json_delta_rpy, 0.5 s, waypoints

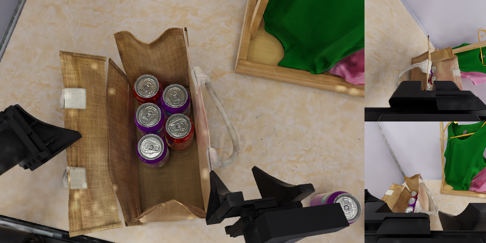R 220 -69 261, 89 38 -26, 33 -92 -23, 69. L 233 215 208, 76 -37 -54, 24 -61 75, 2. Camera 147 -3 762, 27 6 -96, 22 -98 0

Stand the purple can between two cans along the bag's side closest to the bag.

{"right": {"position": {"x": -0.5, "y": 19.4, "z": 44.2}, "rotation": {"roll": -9.5, "pitch": 4.7, "yaw": 15.7}, "grip": 0.91}, "left": {"position": {"x": -2.7, "y": -2.7, "z": -0.8}, "rotation": {"roll": -0.7, "pitch": 0.7, "yaw": -0.3}, "grip": 0.00}}
